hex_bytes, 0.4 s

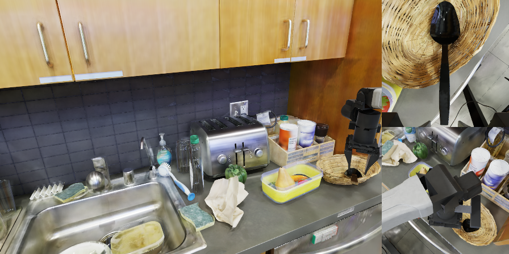R 543 414 660, 3 100 6, 81 1 -58, 41. Camera 532, -2 33 94, 100 6 0

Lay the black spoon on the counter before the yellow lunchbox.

8438159D57C87B37EA741
